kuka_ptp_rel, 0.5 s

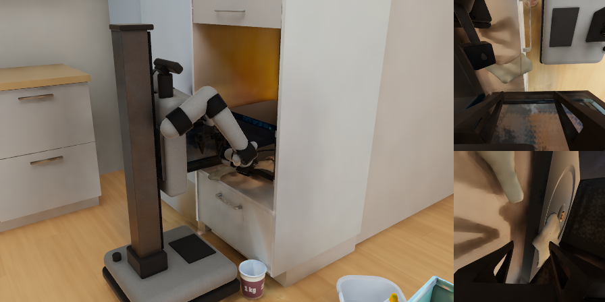R joints -31 22 -77 -98 -35 58 -10, 476 32 52, 77 17 -61, 60 14 79, 66. L joints -55 72 -75 -142 -6 57 -58, 302 167 152, 0 -3 -100, -100 3 0, 89. Camera -739 -1424 840, 55 76 -34, 81 -58 0

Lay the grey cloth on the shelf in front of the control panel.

R: PTP_REL {A1 5.59, A2 -1.31, A3 2.62, A4 4.65, A5 -4.72, A6 -3.47, A7 11.19}
R: GRIP(65.8)
